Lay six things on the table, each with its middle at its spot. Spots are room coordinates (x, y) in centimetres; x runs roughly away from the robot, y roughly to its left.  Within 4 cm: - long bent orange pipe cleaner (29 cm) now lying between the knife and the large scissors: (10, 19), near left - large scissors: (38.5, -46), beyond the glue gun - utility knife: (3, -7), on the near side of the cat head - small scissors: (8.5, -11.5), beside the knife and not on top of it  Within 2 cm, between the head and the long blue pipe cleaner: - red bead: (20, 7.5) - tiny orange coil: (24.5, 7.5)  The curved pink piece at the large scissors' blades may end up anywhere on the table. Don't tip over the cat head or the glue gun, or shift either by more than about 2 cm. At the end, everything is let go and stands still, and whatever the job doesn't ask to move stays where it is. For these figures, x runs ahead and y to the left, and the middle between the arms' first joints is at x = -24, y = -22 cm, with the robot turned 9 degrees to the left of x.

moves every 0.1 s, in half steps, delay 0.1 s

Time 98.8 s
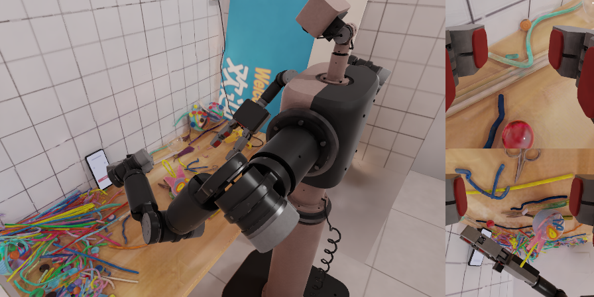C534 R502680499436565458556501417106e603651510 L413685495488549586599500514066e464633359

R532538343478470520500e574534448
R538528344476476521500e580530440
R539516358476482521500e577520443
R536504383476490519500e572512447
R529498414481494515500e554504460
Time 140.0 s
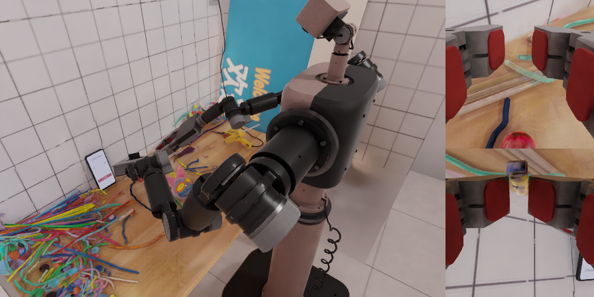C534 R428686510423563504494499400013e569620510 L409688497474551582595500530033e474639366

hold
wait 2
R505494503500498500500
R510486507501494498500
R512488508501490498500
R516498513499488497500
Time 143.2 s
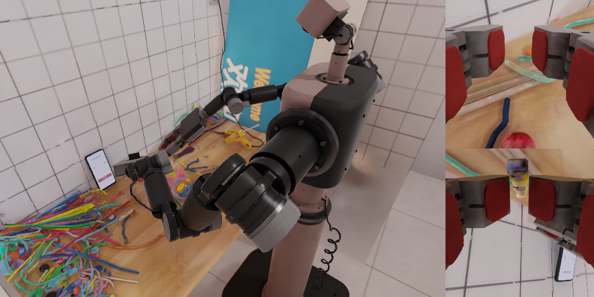C534 R432686511425566490513499401013e570617519 L409688497474551582595500530033e474639366

hold
hold
hold
R499498502501504498500
R501498503501506498500
R500498500500504500500
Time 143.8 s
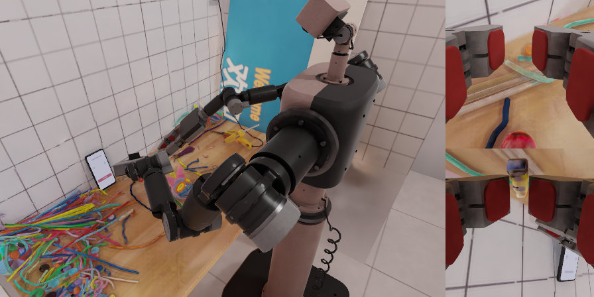C534 R431685511425566491511499401013e570616518 L409688497474551582595500530033e474639366

R501498503499506497500
R502498505499506497500
R500498504
R499504502
R497506501
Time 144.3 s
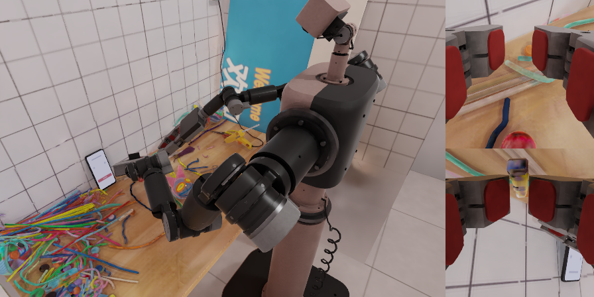C534 R432686511426567493508499400013e569616517 L409688497474551582595500530033e474639366

hold
R497502496501504498500
R497502496
R497498494
R497500496
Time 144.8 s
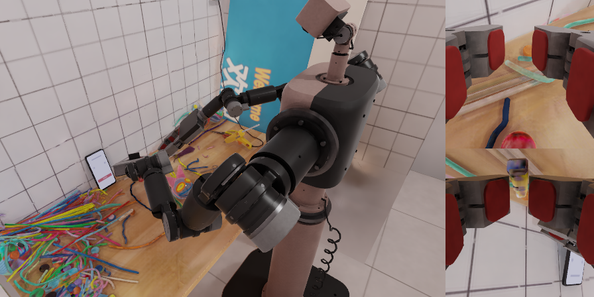C534 R431687510426567494507499400013e568616515 L409688497474551582595500530033e474639366

R497500496
R496500498
hold
R499500497
R497500496
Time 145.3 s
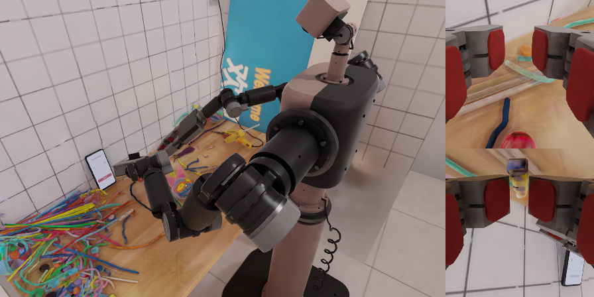C534 R431687510426567494507499400013e568615514 L409688497474551582595500530033e474639366

R497500496
R496500498
R496500498
R497500496500504500500
R497500496
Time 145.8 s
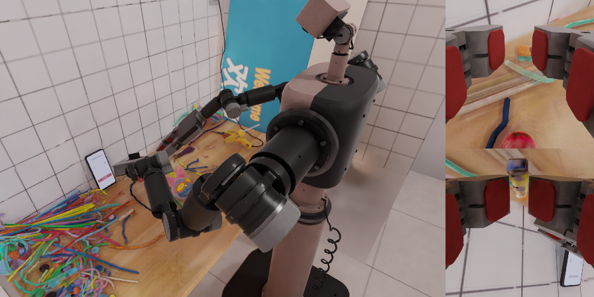C534 R430687509426567495506499400013e567614513 L409688497474551582595500530033e474639366

R497500496
hold
hold
hold
hold
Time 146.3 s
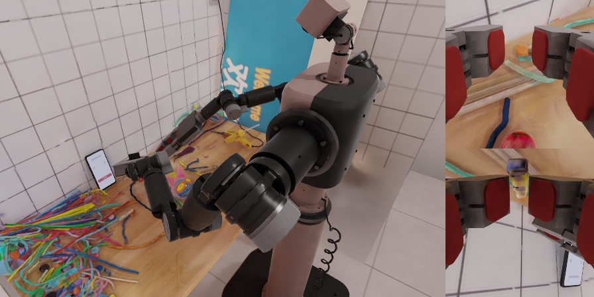C534 R429687508426567495505499400013e567614512 L409688497474551582595500530033e474639366

hold
hold
hold
R504500509501502503500
R508500515499502506500
R508502511499502506500
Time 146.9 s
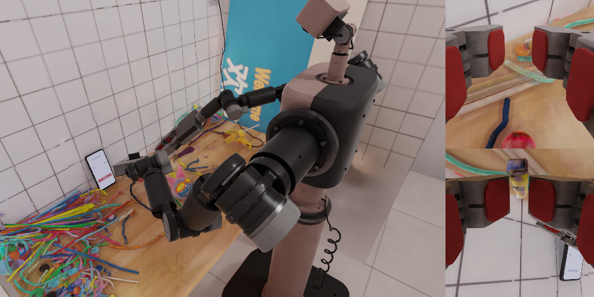C534 R429685508424565496505499400013e568616513 L409688497474551582595500530033e474639366

R502510510500504504500
R493508505499502506500
R491508504499502506500
R493508505500502504500
R496506503
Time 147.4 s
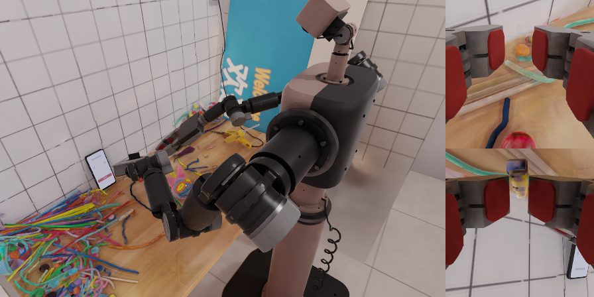C534 R428687511421561498502499400013e571622514 L409688497474551582595500530033e474639366

R495504502501500503500
R491502500
R494504499499500502500
R496506500
R496504500501502503500
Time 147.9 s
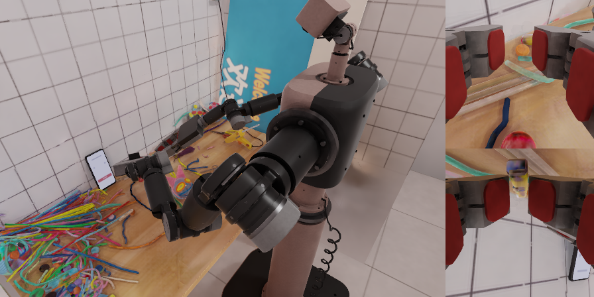C534 R427689511420560498502499400013e571622513 L409688497474551582595500530033e474639366

R495502502
R496502498
R501502498
R502500496
R502500496498498499500
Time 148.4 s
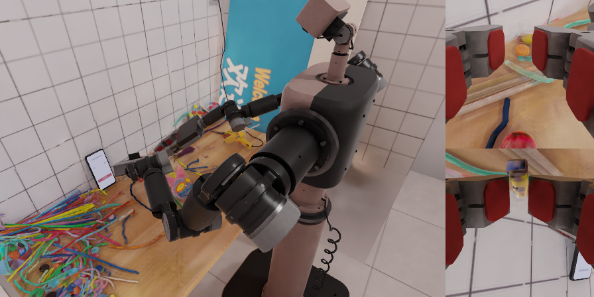C534 R426689511419558499502500400013e570622512 L409688497474551582595500530033e474639366

R502500496
R501500498
R502500496501498498500
R502500496
R501498498
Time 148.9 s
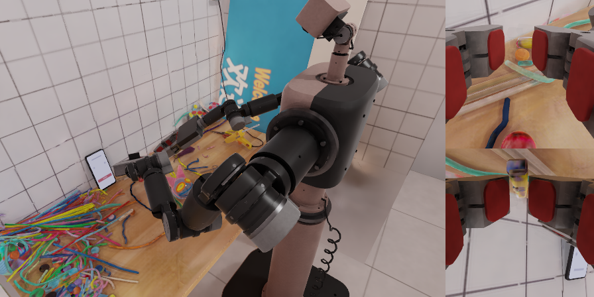C534 R426689509419559497503499400013e570621512 L409688497474551582595500530033e474639366

R504500497501500498500
R502500496
hold
hold
hold
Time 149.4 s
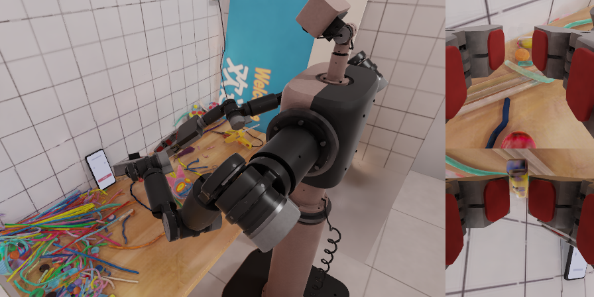C534 R426688509420560497503500400013e570621512 L409688497474551582595500530033e474639366

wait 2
R503496506
R507494513
R524482515500504496500
R541470517500508491500
R532474508499506493500
R520486501499504497500
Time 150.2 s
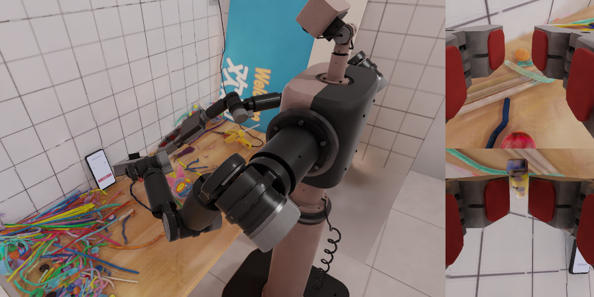C534 R432683512422563500500500400013e573624516 L409688497474551582595500530033e474639366

R517496502499504497500
R517498502500504496500
R514498503500504496500
R512498502
R508498502498502499500
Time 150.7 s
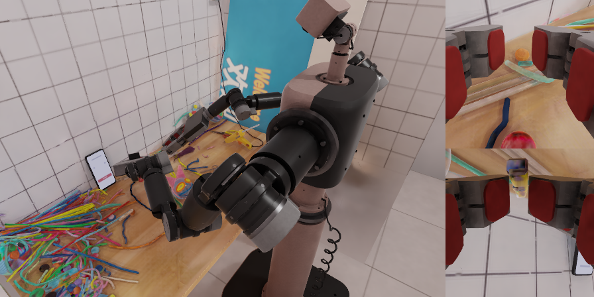C534 R437682512425566502496499400013e574625517 L409688497474551582595500530033e474639366

R510500503499504497500e501508489
R510498503e501508489
R508498497501502498500
R509498500
R509498500498502499500
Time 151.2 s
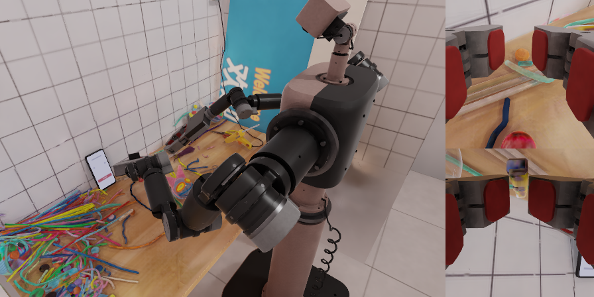C534 R440682513426567504494500400013e574627516 L409688497474551582595500530033e474639366

R505500503
R505500503501502498500
R506500501
R504498500
R504498500498502499500
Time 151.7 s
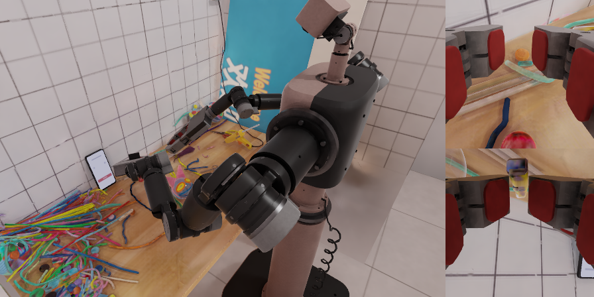C534 R441682513427568505492499400013e575627516 L409688497474551582595500530033e474639366

R504498500
R504498500
R504500502501502498500
R505502503
R504500502
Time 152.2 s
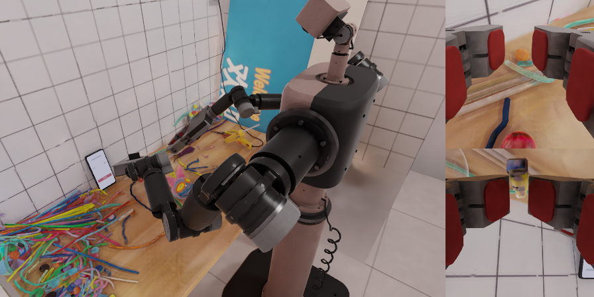C534 R443682514428569506491499400013e575628515 L409688497474551582595500530033e474639366

R504498500
R504498500501502498500
R504500500
hold
hold
